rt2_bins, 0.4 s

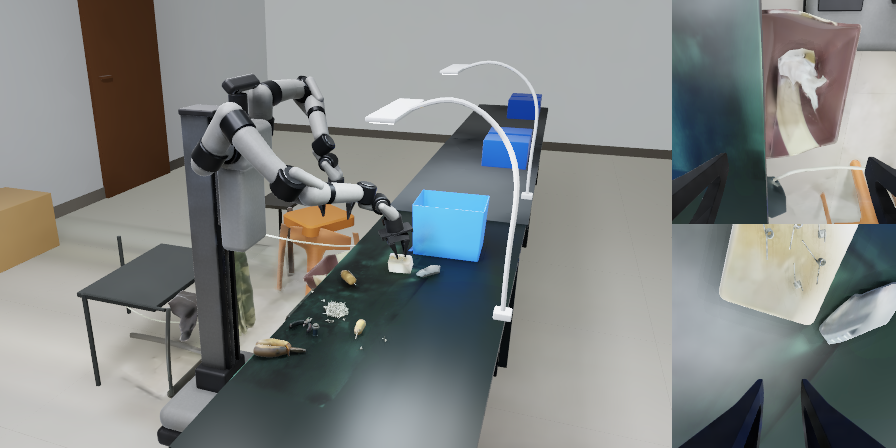R 507 73 84, 21 11 -97, 86 46 24, 23. L 238 202 146, -1 0 -100, -100 0 1, 89. Camera 909 -1657 833, -32 88 -34, 94 34 0

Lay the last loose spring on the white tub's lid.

0 128 81 126 126 131 111 187 128 128 128 128 128 128 2
